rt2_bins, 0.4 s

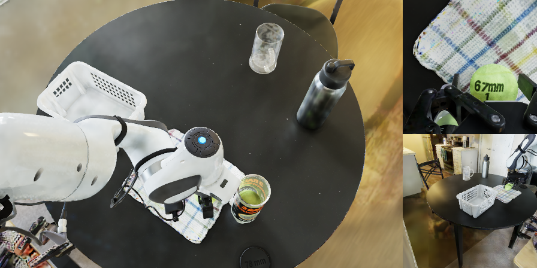R 536 -204 30, -2 -2 -100, 63 77 -3, 87. Camera 332 -373 950, 34 29 -89, 64 -76 0

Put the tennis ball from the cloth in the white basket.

0 128 128 128 129 128 129 156
